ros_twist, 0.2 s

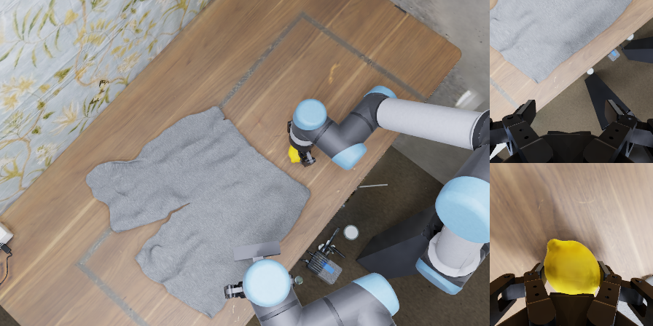R 491 -147 31, -1 0 -100, -88 47 1, 57. L 337 244 302, 1 2 -100, -66 -75 -2, 85. Camera 338 292 1412, 17 -22 -96, -77 -63 0

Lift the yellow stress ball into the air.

right_twist: {linear: {x: 0.002, y: -0.004, z: 0.005}, angular: {x: -0.01, y: -0.07, z: 0.00}}
right_gripper: {position: 0.017}
left_twist: {linear: {x: 0.000, y: 0.000, z: 0.000}, angular: {x: 0.00, y: 0.00, z: 0.00}}
left_gripper: {position: 0.085}
